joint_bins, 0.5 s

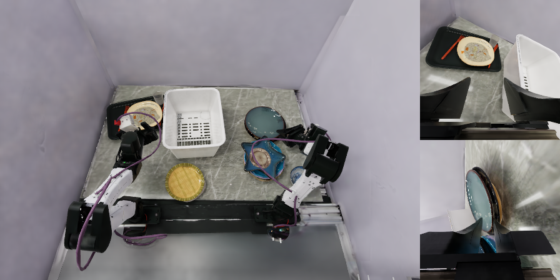R joints -30 104 44 19 -42 46, 395 -386 59, 82 30 -49, -37 -38 -85, 29. L joints -6 59 23 21 -12 -23, 343 292 161, 96 10 -25, 19 -93 33, 86. Camera -174 17 959, 51 -3 -86, -1 -100 3

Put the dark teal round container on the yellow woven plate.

133 133 130 133 132 132 86 128 128 128 128 128 128 255
